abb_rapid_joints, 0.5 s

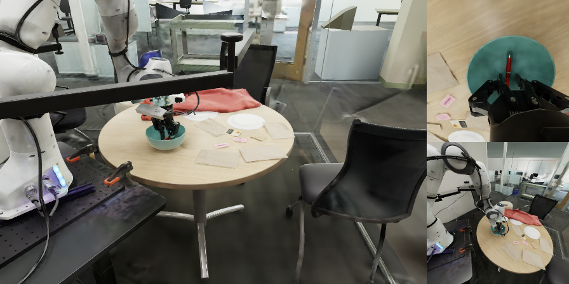R joints 5 34 -4 -132 7 167 -10, 506 5 27, 0 0 -100, -6 100 0, 41. Camera -281 -802 632, 71 51 -49, 58 -82 0
MoveAbsJ [5.1,34.2,-3.6,-132.1,7.2,167.4,-9.6], vmax, fine, tool0;
g_MoveTo 41.1;

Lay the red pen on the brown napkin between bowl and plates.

MoveAbsJ [5.0,33.7,-3.7,-132.2,7.1,167.1,-9.4], vmax, fine, tool0;
g_MoveTo 0.0;
